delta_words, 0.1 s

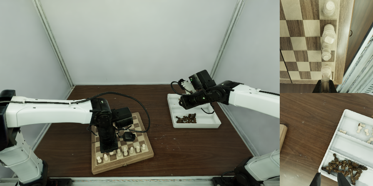R 218 472 500, -26 77 59, 92 0 40, 26. L -132 555 297, -3 100 1, 27 2 -96, 11. Camera 656, 0 63 78, 100 1 0

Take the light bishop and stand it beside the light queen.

R down 1 tipaway 0 close 1 L right 1 down 3 near 2 tipnear 2 close 7
